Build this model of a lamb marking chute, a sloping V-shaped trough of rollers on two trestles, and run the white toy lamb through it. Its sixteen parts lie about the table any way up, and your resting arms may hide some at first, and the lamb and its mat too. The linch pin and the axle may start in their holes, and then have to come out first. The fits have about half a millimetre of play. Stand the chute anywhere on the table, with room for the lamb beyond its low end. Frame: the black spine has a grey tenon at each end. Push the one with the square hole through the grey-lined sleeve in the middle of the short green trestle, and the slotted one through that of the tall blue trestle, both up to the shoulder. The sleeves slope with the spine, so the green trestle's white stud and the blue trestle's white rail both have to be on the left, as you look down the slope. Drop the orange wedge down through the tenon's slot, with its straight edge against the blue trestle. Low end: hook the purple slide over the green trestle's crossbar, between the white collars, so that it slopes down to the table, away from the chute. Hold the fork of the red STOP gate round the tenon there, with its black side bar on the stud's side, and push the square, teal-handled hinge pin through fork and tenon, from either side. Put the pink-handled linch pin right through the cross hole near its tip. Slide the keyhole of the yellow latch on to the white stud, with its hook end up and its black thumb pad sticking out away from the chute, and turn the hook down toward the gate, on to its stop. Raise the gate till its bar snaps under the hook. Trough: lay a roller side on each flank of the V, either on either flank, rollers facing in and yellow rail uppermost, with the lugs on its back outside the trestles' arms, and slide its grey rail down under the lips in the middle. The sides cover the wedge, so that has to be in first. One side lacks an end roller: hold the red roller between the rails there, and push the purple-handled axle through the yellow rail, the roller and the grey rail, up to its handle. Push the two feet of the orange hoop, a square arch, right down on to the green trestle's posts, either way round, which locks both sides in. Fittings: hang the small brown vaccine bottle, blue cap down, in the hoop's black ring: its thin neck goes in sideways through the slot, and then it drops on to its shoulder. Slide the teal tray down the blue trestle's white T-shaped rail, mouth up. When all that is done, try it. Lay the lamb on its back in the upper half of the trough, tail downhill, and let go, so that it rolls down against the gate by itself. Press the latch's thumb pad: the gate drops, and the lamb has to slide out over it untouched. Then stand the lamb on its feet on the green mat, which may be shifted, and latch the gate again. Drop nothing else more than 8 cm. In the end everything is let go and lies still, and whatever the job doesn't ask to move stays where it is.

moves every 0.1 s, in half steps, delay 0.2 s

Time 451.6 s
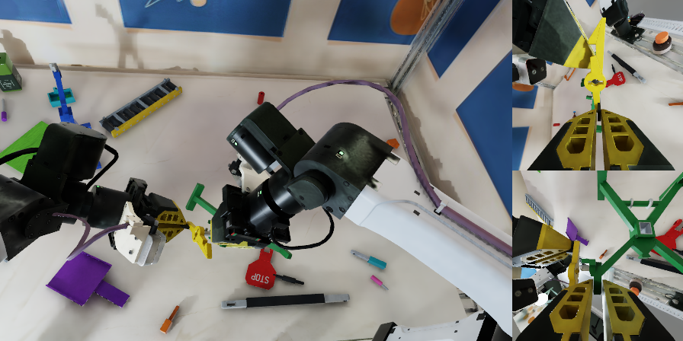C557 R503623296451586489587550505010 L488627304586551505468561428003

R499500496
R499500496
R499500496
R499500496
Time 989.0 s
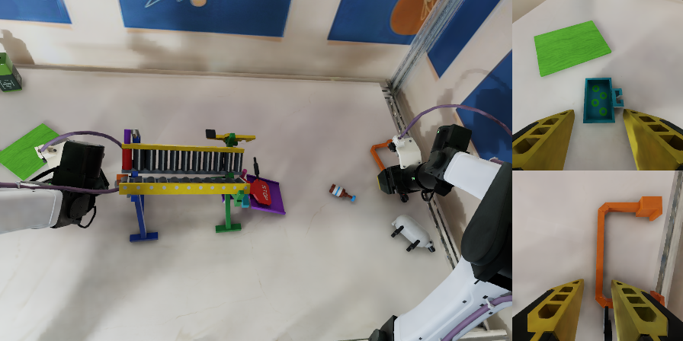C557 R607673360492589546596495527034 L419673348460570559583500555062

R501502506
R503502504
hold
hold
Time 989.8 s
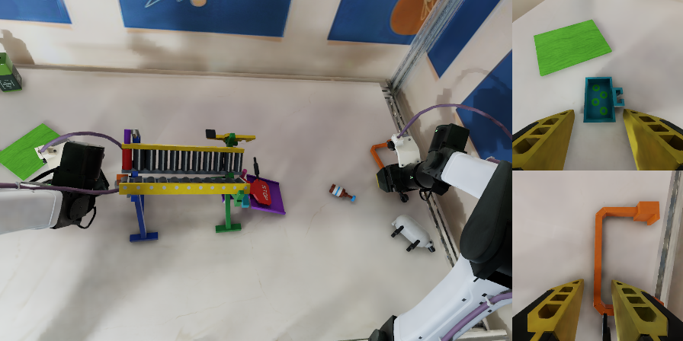C557 R608674361493588547596494526014 L419673348460570559583500555043

R500500498498500500492 L500500500500500500489
R500500498498500500492 L500500500500500500489
R500500498500500500493 L500500500500500500489
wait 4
R485486487494500509492 L502494491488506502490
R470474473489502518493 L505488485476512505490
R446454466486504533492 L516470497466524504490
R423432458484504546492 L527454511458536504490
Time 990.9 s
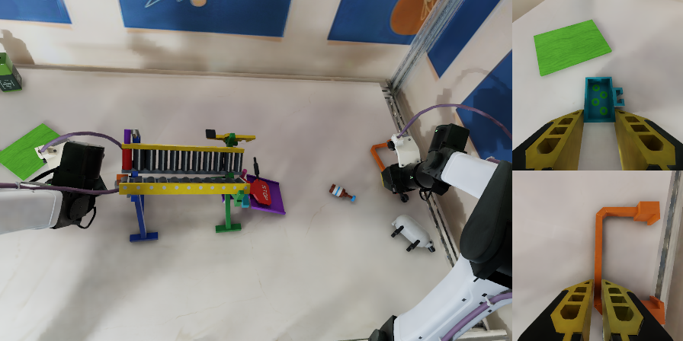C557 R607673361492588546597496525008 L419673348461572558584503554035

R404414455484502556492 L537432525458546502490
R392400460487502560492 L541416533462550501490
R392390466493502560493 L538410527462552501490
R393384472497504560493 L536412516462552501490
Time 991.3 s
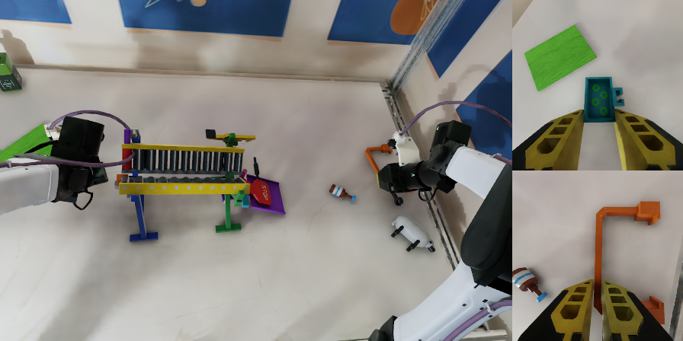C557 R596667354473589538596520521008 L424662356471579554593510535035

R395382475500504561493 L533418502459552500490
R398382477498504562493 L533424492457554500490
R398384477498504562493 L534424477459554498490
R397384475498504562493 L535418469463556497490
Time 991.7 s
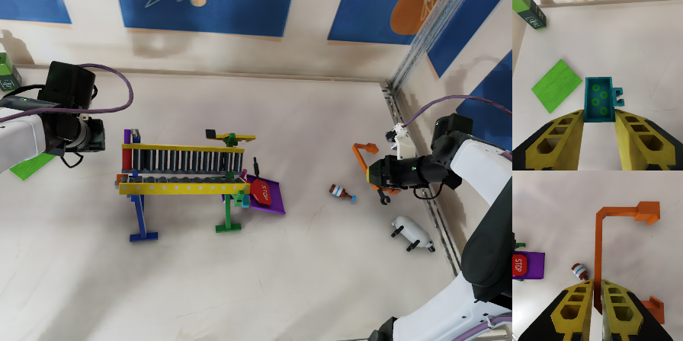C557 R584657351455582536589541517008 L428647362482584551598513514035

R397382475500504563493 L535414459466556494490
R399380475500504563493 L534412455468556492490
R401384472498504564493 L535420448472558491490
R400390466496502566493 L538428442473558489490
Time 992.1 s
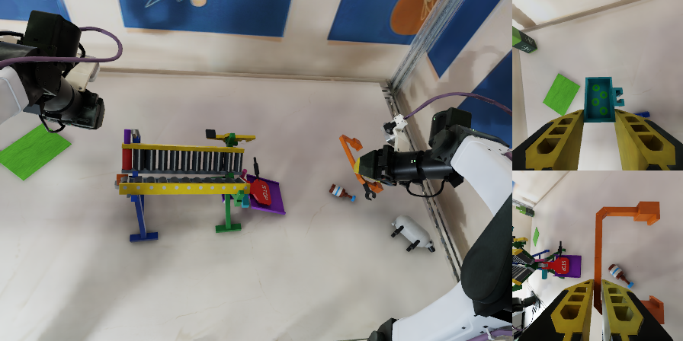C557 R571646349437569536577563513008 L432631363494589545599512488035

R402394466494502566493 L539440438477560488490
R404392470496502566493 L541444439479560486490
R411386481502502563493 L540454441483558485490
R416382486507502560493 L540460445485554485490
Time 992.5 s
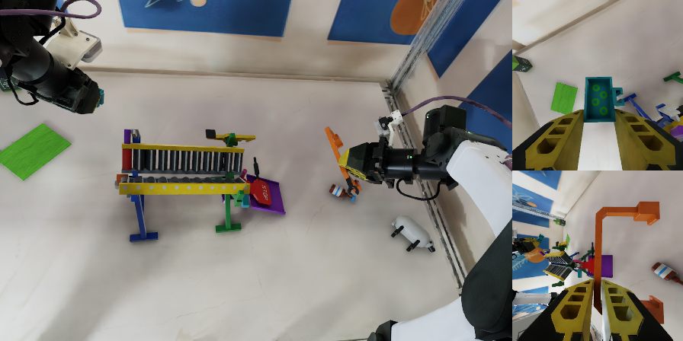C557 R558636345422553534557582505008 L436619360509591540592507462035

R437396492509500549493 L535474450487544486490
R441394489511498547493 L536478456489542486490
R440392485513498544493 L537480460493544485490
R443398480514496540493 L534478465495538485490
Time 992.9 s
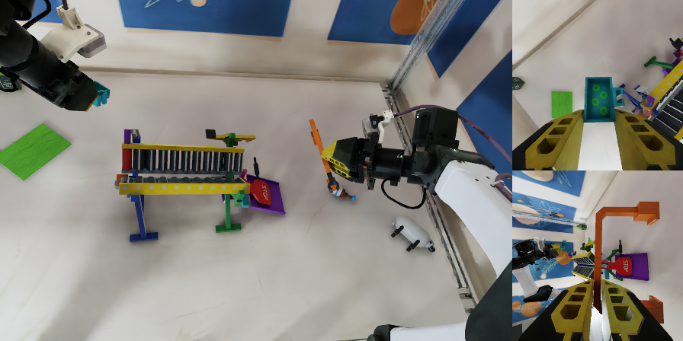C557 R547627343414535537538593500008 L439614356521592534582502443035

R440394475516496542493 L537478468497542482490
R440392473517496544493 L541480472498548480490
R438402465516496542493 L544484477502552477490
R443404466517498537493 L546492477504556477490
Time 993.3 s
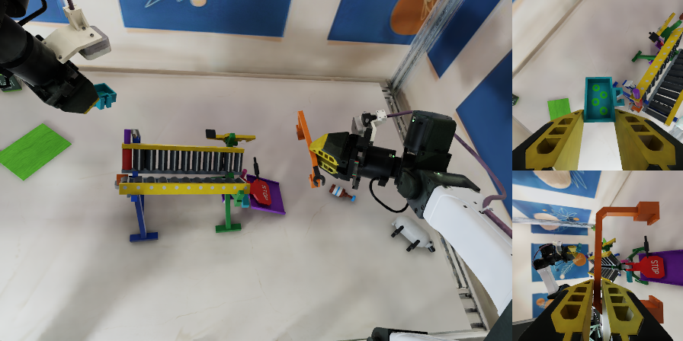C557 R538620340409520537520598496008 L443612355531590530570499429035

R454410474519502533493 L549494478505556475490
R463418479518504529493 L550492482509556472490
R468424484517506527493 L548490487510554469490
R473428487517506527493 L546490487512554467490
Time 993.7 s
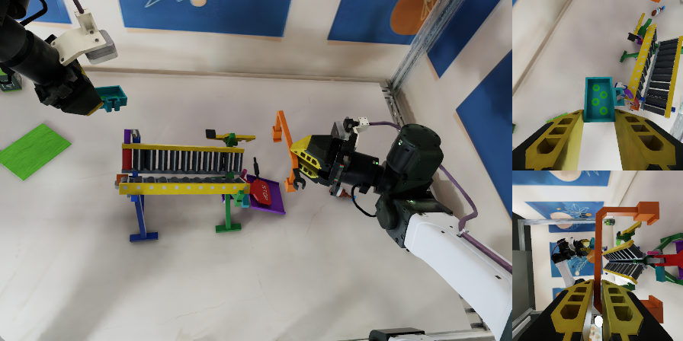C557 R528615335406507535504600493008 L447614356545586524550498413035

R473430487517508527492 L545490489516550466490
R475432488517508525493 L545490489518548466490
R473440489517508525492 L541494490516542468490
R473446489515506524492 L536500497515536471490
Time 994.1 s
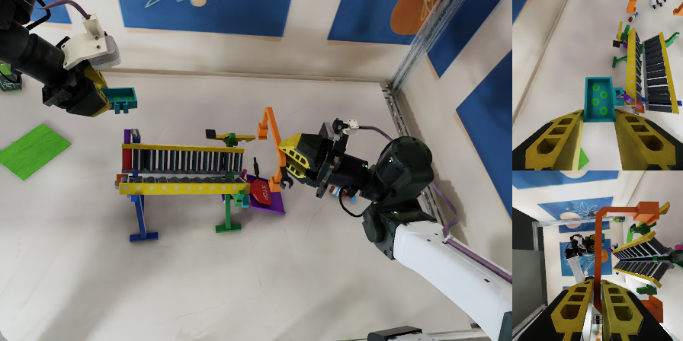C557 R522611333407497536494599492008 L451615357558579518529501404036

R474458493514506520492 L527514495506524477490
R479466496514506518492 L520520490499514482490
R485468497513506514492 L515518485495508485490
R491470496514506511492 L515502485497506486490
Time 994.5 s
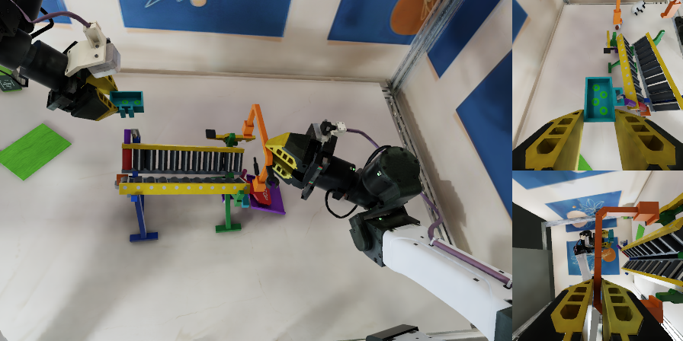C557 R516608331407490536486599491008 L454620357566574513517503401035

R495472497514506510492 L513484485499504486490
R496480499514504508492 L515470485502504487490
R494486499513504506492 L515468483502504487490
R493488497513502506492 L515468481500502488490
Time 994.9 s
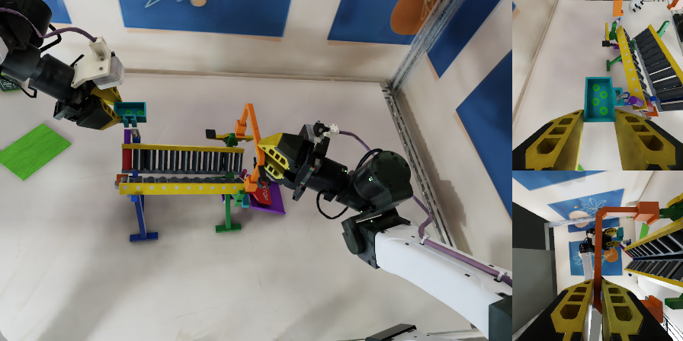C557 R514608331408488536484598491009 L454624358566574512516502401035

R495484495515502505492 L515468481500502488490
R499480496515502505492 L515468481500502488490
R503476495515504505492 L513468481500502490490
R503476495515504505492 L509472482498502492490
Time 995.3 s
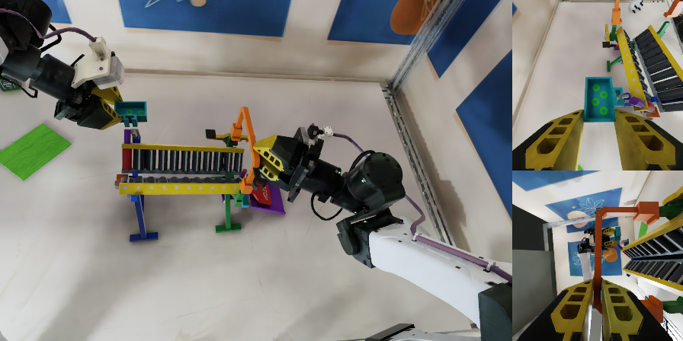C557 R513610331407489536484598490009 L454623358568573512515502401035

R503476495515504505492 L505478485
R503476495515502505492 L502488489
R506476497515502503492 L501494494
R504476497513502504492 L500496500
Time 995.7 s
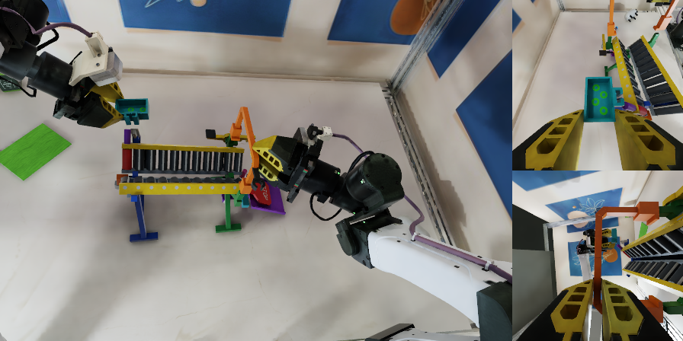C557 R513610331408488536483598491009 L455620356571570511514501401035

R504482497511502502492
R504486497509502502492 L498498502
R502490498506502501492
R502494498
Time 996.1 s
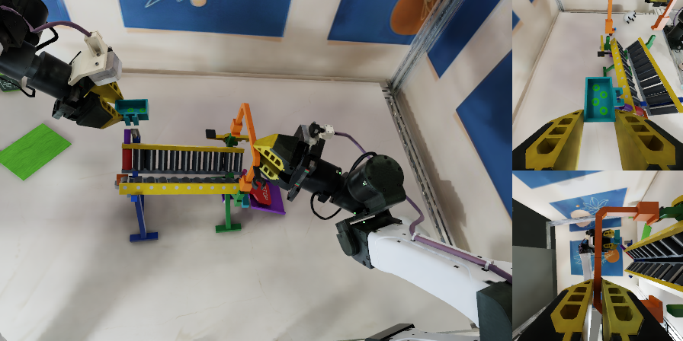C557 R513608331408485536482598494009 L456620355571570511514501401035

hold
hold
hold
R502496498
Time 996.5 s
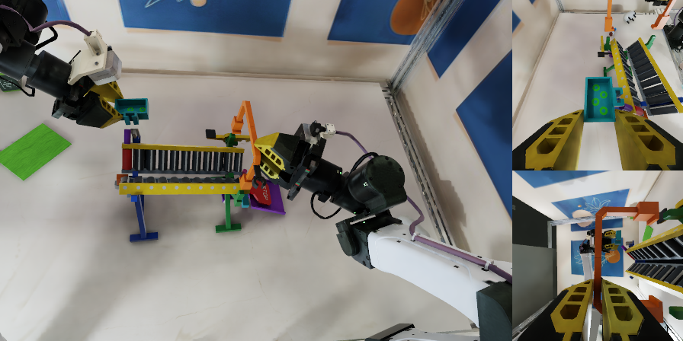C557 R513608331408484536482598496009 L456620355571570511514501401035

hold
hold
hold
R498504502
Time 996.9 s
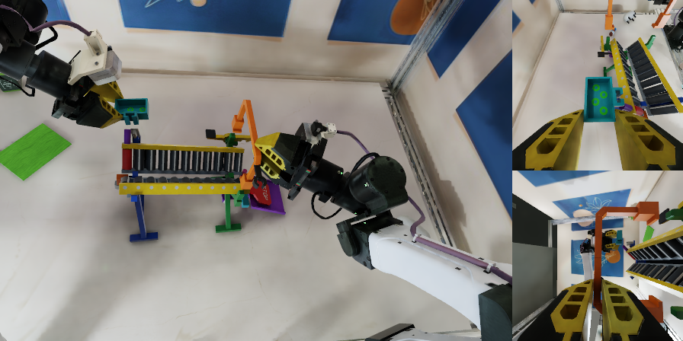C557 R513607331408484536482598497009 L456620355571570511514501401035

R498504502
R498504502
L499506504
L499508504502500502490
L499512504
L499516504
L499518504
L499514506
L499512504
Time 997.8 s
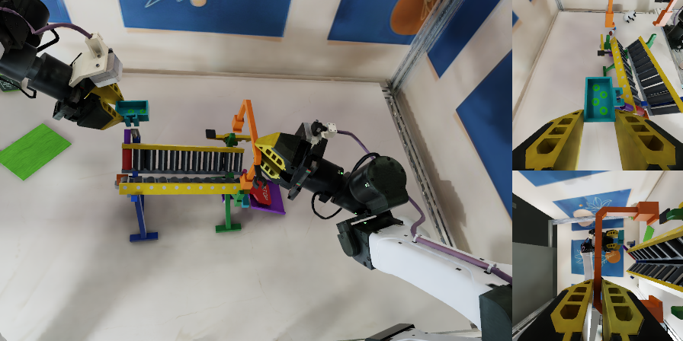C557 R513607331408484536482598497009 L456622355571570510514499401036

L500510502502500502490
L500506500
hold
hold
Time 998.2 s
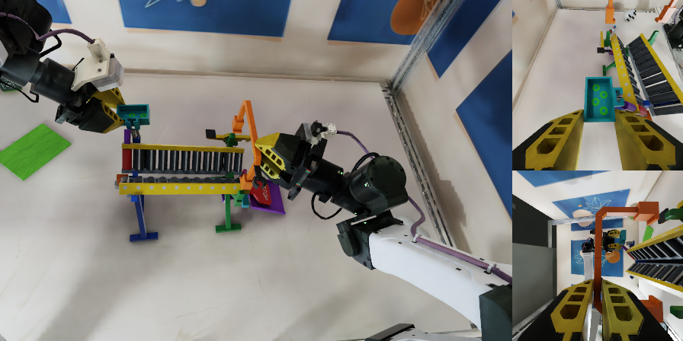C557 R513607331408484536482598497009 L456623355571570509514499401036

hold
hold
hold
hold
hold
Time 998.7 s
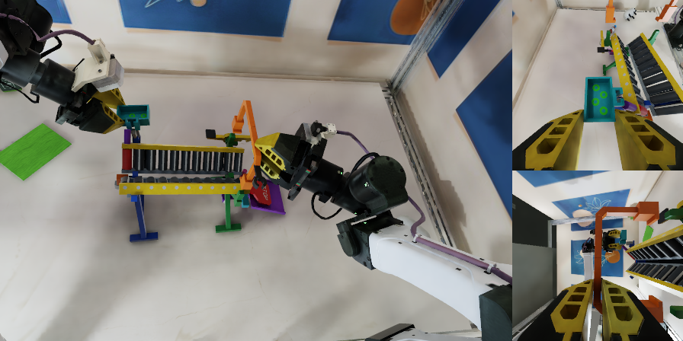C557 R513607331408484536482598497009 L455624355571570510514499401036

hold
hold
hold
hold
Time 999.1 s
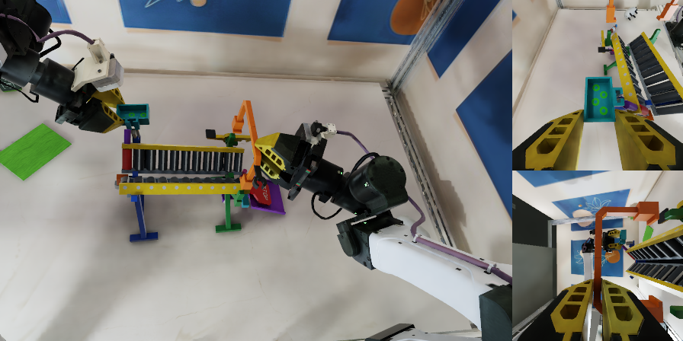C557 R513608331408484536482598496009 L455623356570570511514501401036

L502502502502500502490
L503504504
L503504504
L500504502
L500506500
L500506500
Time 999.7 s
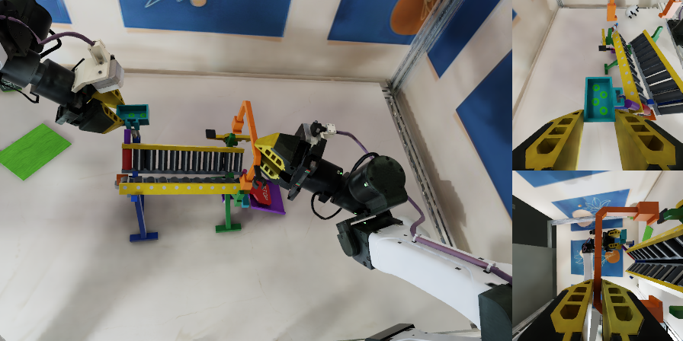C557 R513608331408485536482598496009 L455624356570571511514502401036

L500506502
L502510502
L502512502
L502514500
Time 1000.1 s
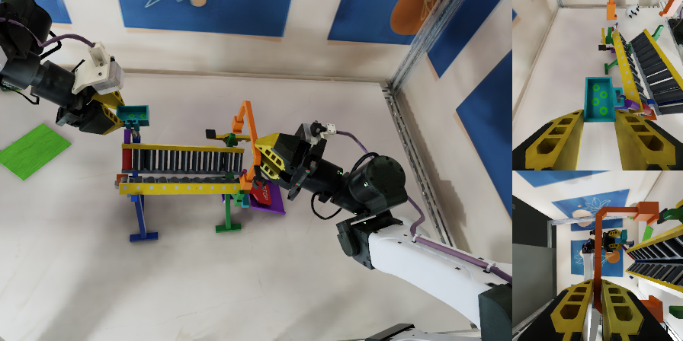C557 R513608331408485536482598496009 L455624356570571512514503401036

L500512500
L500510500
L500504502
hold
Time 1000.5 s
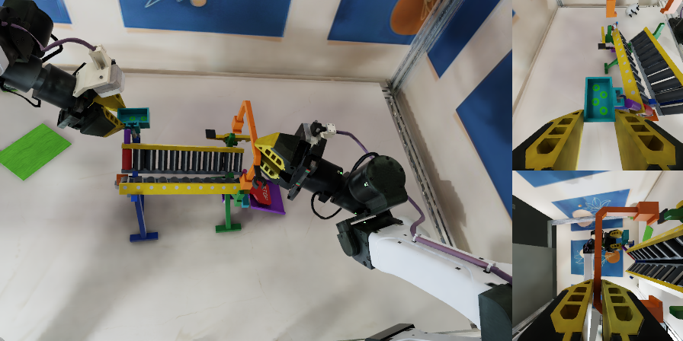C557 R513608331408484536482598496009 L455626355570571512514502401036

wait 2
L500506502
L501510504502500500490
L501514504
L500514502
L501510504500500500490
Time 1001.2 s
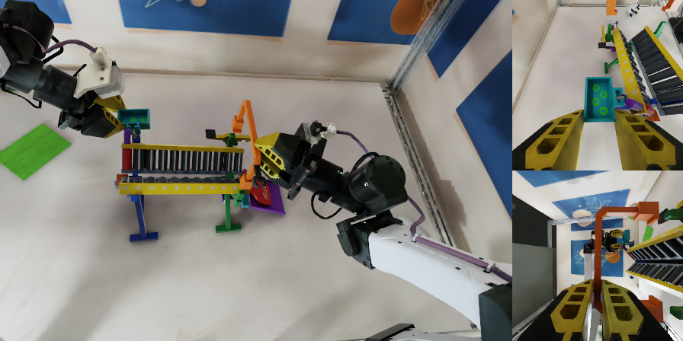C557 R513608331408484536482598496009 L455628356570571511514502401036

L501508504
L500510502
L500516500498498498490
L500514498
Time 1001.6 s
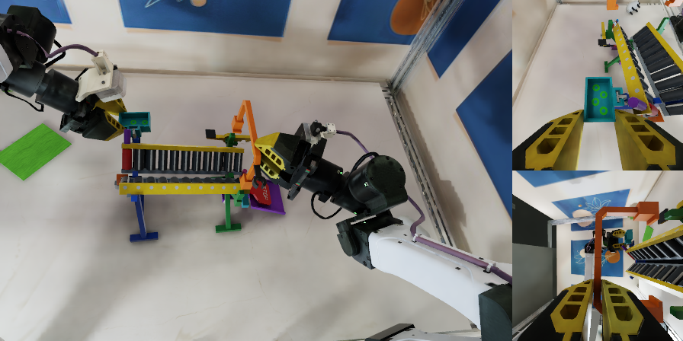C557 R513608331408484536482598496009 L455630356570571511514501401036

L500504500
hold
hold
hold
